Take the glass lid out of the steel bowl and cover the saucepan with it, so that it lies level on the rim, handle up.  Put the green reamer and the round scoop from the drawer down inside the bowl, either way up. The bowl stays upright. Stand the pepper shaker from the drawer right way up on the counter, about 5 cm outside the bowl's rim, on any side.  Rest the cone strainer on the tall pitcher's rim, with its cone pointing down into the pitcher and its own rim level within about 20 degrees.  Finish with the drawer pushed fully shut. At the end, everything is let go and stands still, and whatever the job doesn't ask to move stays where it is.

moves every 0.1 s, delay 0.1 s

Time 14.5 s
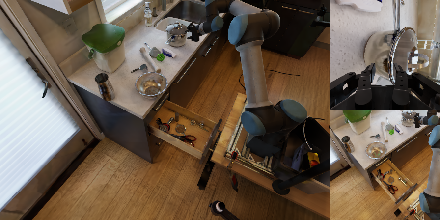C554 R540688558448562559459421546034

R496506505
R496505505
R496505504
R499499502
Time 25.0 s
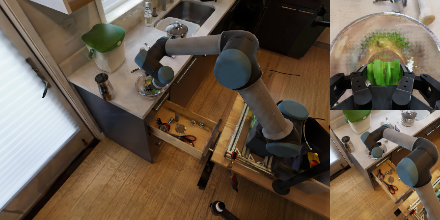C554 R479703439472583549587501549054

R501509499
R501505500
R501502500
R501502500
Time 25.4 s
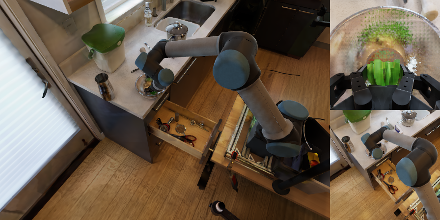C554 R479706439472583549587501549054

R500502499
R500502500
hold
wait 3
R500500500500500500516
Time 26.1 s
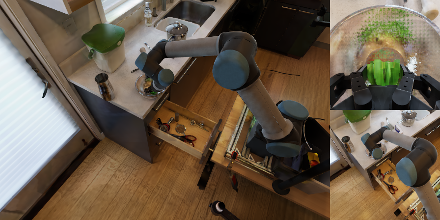C554 R479706439472583549587501549054

R500500500500500500516
R500500500500500500516
R500500500500500500511
hold
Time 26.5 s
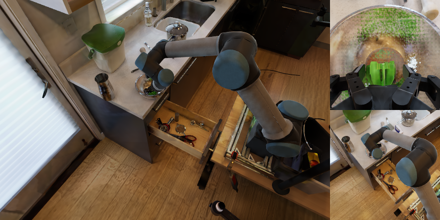C554 R479706439472583549587501549069

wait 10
R500494500
R500487500
R500469500
R499453500
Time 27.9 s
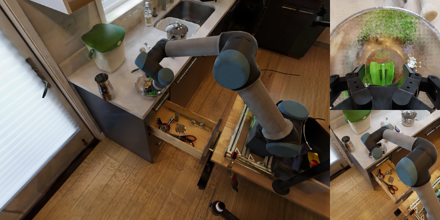C554 R479704439473583548587500549070

R500439511501500501500
R501434522502500503500
R503452546505500505500
R503471562506500507500
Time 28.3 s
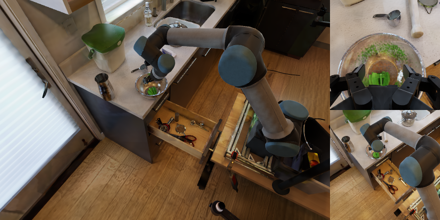C554 R479685444472582549587501549070

R505492575508500507500
R505496575508500507500
R506501575509500507500
R505503575509499506500
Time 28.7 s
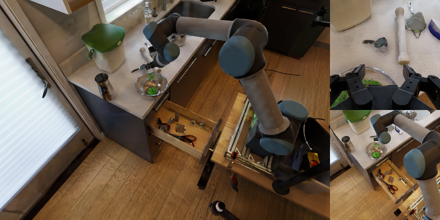C554 R481682469465575557587504549070

R506505575510499505500
R507507574510499504500
R509513571510499504500
R509519569510499503500
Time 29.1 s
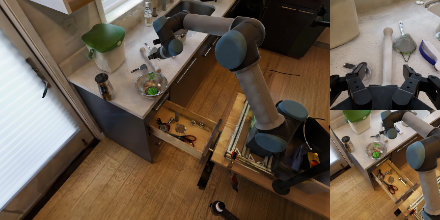C554 R483684496460565565586503551070

R511527557508501502500
R512531547506502501500
R511530532503502501500
R510527526
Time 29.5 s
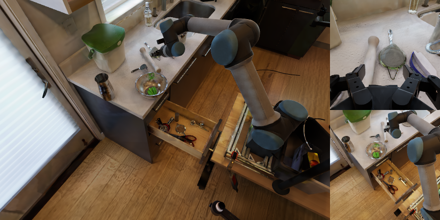C554 R487693516459557571587501550070

R507518516501501500500
R505512512
R502505505
R501502503
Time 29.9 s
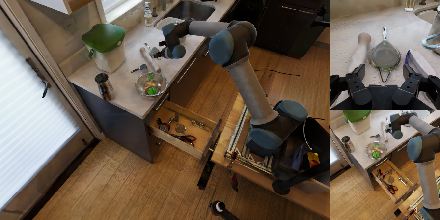C554 R489700521459556572587500549070

hold
hold
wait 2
R499504502502500501474
R498508503504500502474
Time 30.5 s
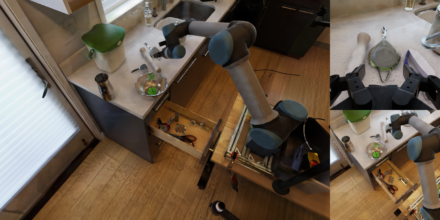C554 R489700522459556572587500549069

R497518506507500504476
R496524507509500505490
R496525508509500505500
R496521508507500504500
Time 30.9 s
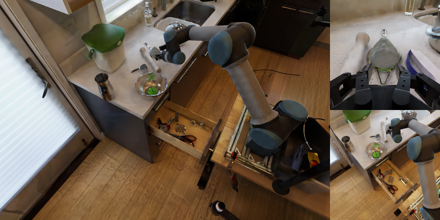C554 R488706524457547577587500549044

R496514506504500502500
R497510505
R498506505
R497504505
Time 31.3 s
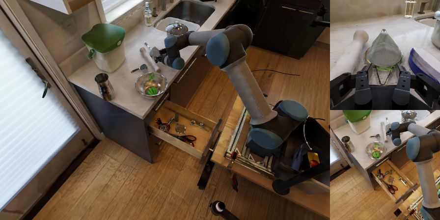C554 R486711527455542579587500549044

R498502503
hold
hold
hold
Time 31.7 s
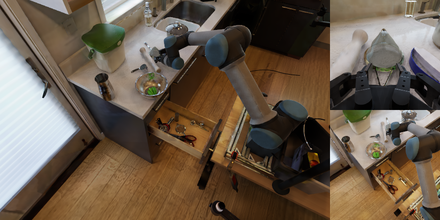C554 R486711528455542579587500549044

R500500500500500500460
R500500500500500500460
R500500500500500500460
R500500500500500500467
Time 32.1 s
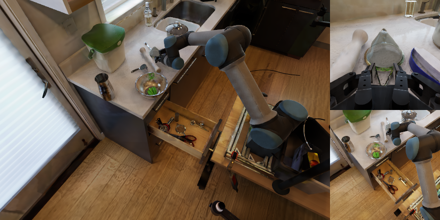C554 R486711528455542579587500549033

R500500500500500500467
R500500500500500500467
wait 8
R500494500
R500488500
R504474494506496494490
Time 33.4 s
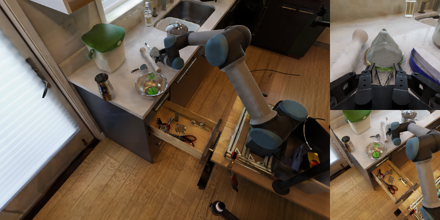C554 R486711528456542579587500549033

R508463489513492487490
R514452481524487477490
R517450477529485472490
R519449472534484467490
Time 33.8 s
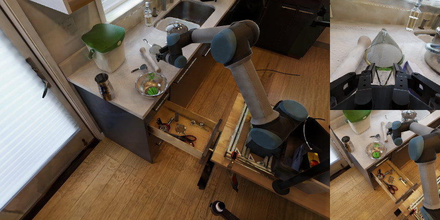C554 R489700523454536581579475556033

R518449471534485466490
R514452466535487466490
R511454462535488466490
R503458451535488466490
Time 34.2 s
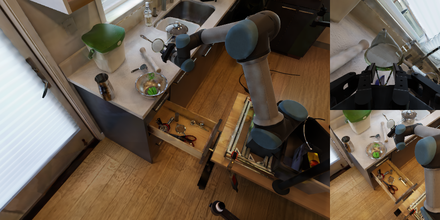C554 R496684512451521585547424546033

R498460445535488466490
R487467436533489470490
R481473433532489473490
R474479429529489477490
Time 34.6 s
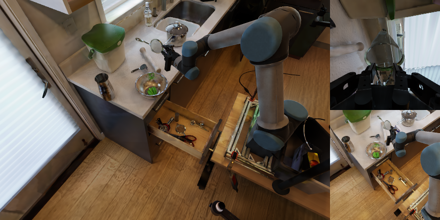C554 R494672492444506583506401511033

R473482430528489478490
R471484430527490481490
R471484430528491482490
R471484429528492483490
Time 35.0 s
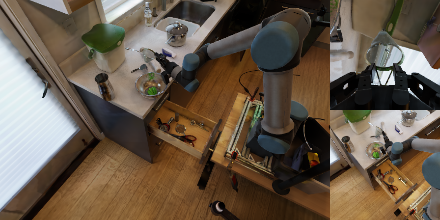C554 R484667468434495575480405476033

R472484429528493484490
R472485430529494485490
R472485430529494486490
R472485430530495487490
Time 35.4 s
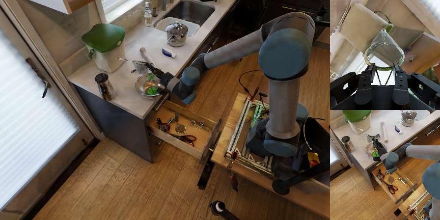C554 R474663443426484565466426443033

R473486430529495488490
R472487430530497489490
R471488430530497490490
R458490446531500491490
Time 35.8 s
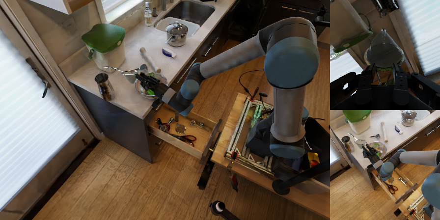C554 R464658418419474553461458418033

R446491463531502492490
R438496498523506494490
R440500521515507496490
R447503537508506498490
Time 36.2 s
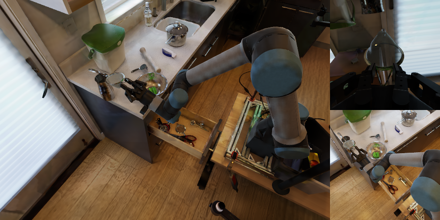C554 R446656408418465545455491411032

R453503536507505499490
R464502529505504499490
R471501524504504499490
R482501516503502499490
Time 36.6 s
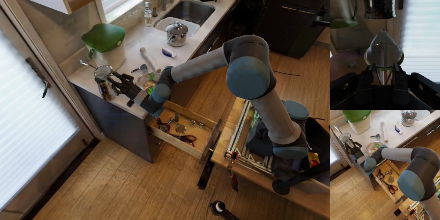C554 R429657420420463547449499414032

R487501511
R494500505
R497499502
hold
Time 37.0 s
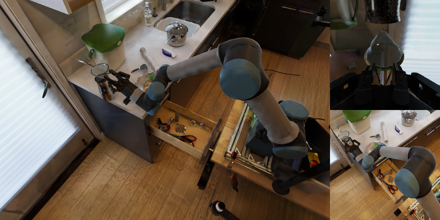C554 R425657423421462548448501414032

hold
R499504503
R497508504500500501490
R494518507499500502490
R491524508499499503490
R492526508
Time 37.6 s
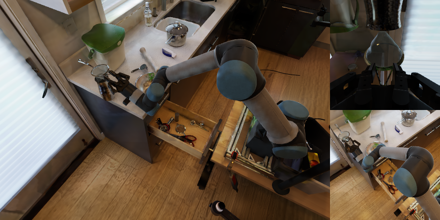C554 R424661425421461548448500414032

R494522506
R497516503
R497514502
R498510501
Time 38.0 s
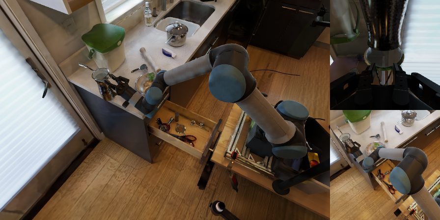C554 R422669427421461547449499414032

R498509501
R499504500
R500502500
hold
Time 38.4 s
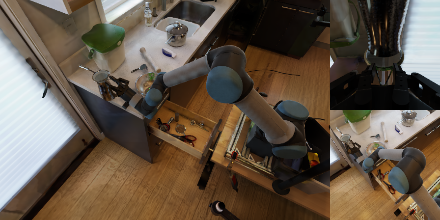C554 R421671427421461547449499414032

hold
R500500500499500501518
R500500500499500501518
R500500500499500500518
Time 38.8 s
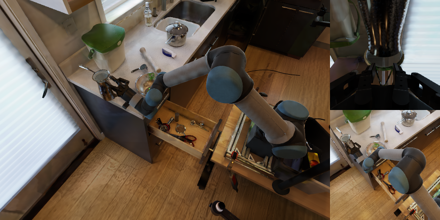C554 R421671427421461548449498414036

R500500499500500500511
hold
hold
hold
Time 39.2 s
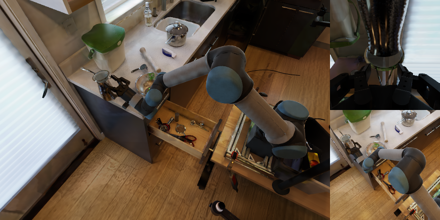C554 R421671427422460548449498414050

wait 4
R505496497
R510492493
R518484489
R522479486
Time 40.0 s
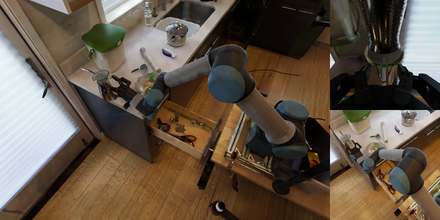C554 R424670426421461548449498414050

R519481489
R513486492
R505492497
R503494498
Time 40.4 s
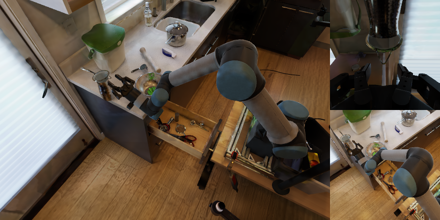C554 R429666422421461548449498414050

R500496499
R500496500
R500496500
R500496500
R500497500
hold
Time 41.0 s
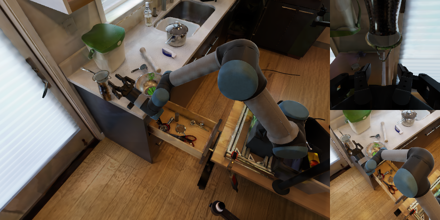C554 R430665422421461548449498414050

hold
hold
R505495497496498500472
R510492494491496500472
R524482486479492499474
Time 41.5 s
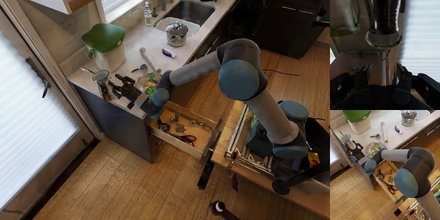C554 R431664421421462548450496414041

R533476480470490499489
R553480480458490500500
R564491485453492500500
R574509494451498501500
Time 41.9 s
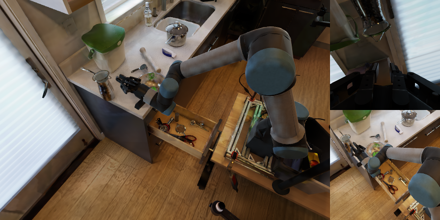C554 R444657415415482550459462417022

R574519501454502501500
R574527505456507502500
R574527506456509502500
R574527505457513502500
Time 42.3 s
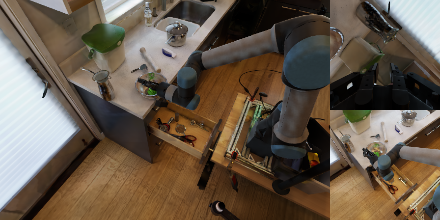C554 R471663415417511554459422453022

R575527506457516503500
R575530505459520503500
R574531506459523504500
R572537505461526504500
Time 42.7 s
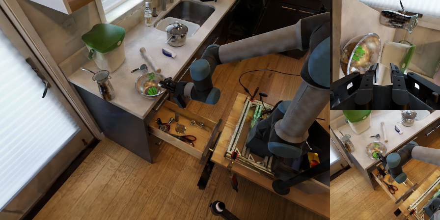C554 R497673417427538557458410507022

R570540505462528505500
R566547503466529504500
R562551503468530504500
R556558502471530504500
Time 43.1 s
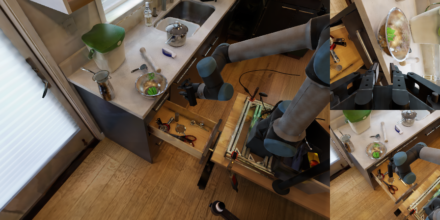C554 R522687418445561556475423559022

R552563502473530504500
R543570500477528502500
R538573499480526501500
R529577498484522501500
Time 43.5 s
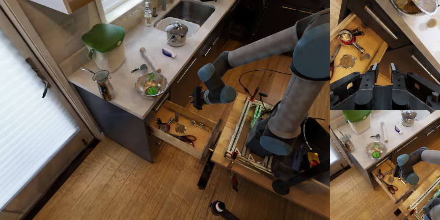C554 R539708419461576552504445584022

R525578498486519501500
R518580498488516501500
R515580497489515500500
R513580497490514500500
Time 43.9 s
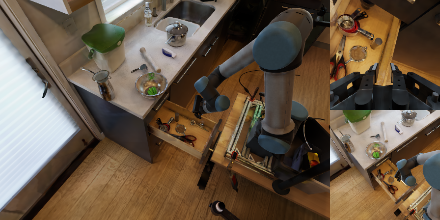C554 R546735419471584546525460588022

R513579496491514500500
R512572497492513500500
R511565497493512500500
R509552499494510499500
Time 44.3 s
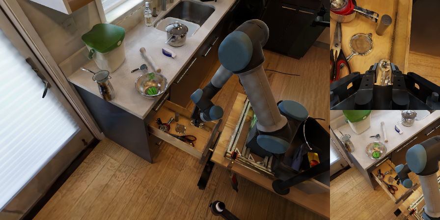C554 R550762418478588542540469586022

R508544498495508499500
R505529499497505499500
R504521498498504500500
R503510499
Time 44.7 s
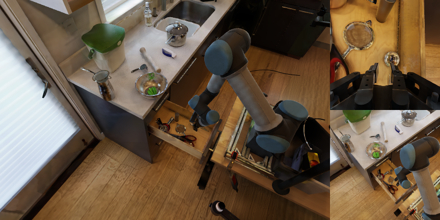C554 R552776418482590539547473584022

R503506499
R502502499
R502502499
R502502498
R502502499
R501502499
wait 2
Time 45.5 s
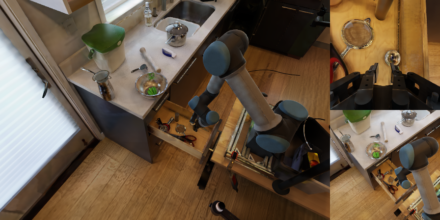C554 R552777418482590539549474583022

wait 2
R499505503
R497509507
R494516512
R493519514
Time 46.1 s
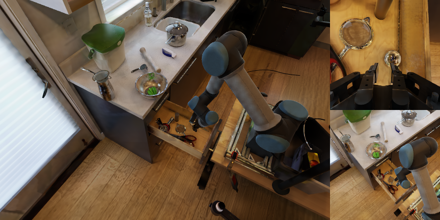C554 R552780419483591539549474583022

R494518512
R497514509
R498510506
R498509505
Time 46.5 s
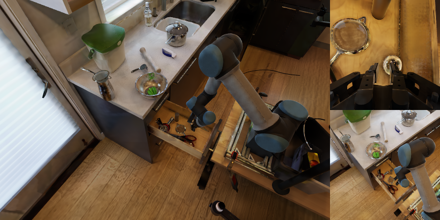C554 R550785423483591538549474583022

R498506503
R499503502
hold
hold
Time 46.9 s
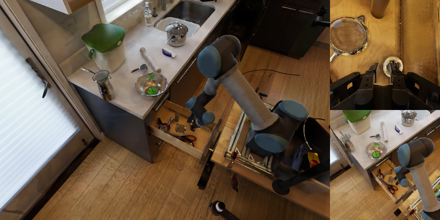C554 R550787424483591538549474583022

hold
R500500501500500500478
R500500500500500500478
R500500500500500500480
R500500500500500500493
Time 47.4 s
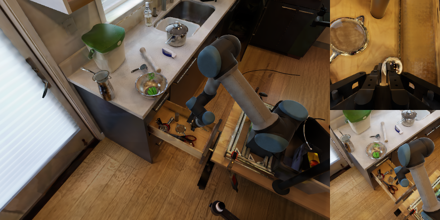C554 R550787424483591539549474583007

R500500500500500500493
R500500500500500500493
hold
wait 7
R501494497
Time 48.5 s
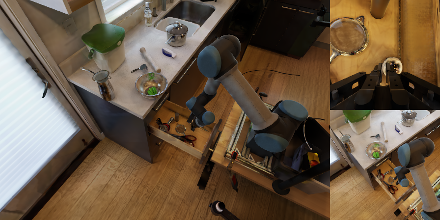C554 R550787424482591539549474583007

R502488495
R501472492499500500493
R499460492499501501494
R496444491498503502494
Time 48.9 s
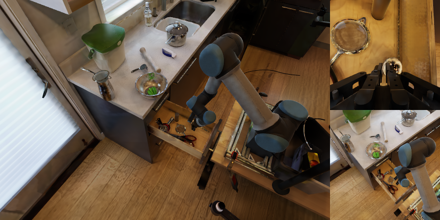C554 R550782422483591538549475583006

R494436491498504503494
R492428491496508504494
R492425491495511505494
R491424493492519507494
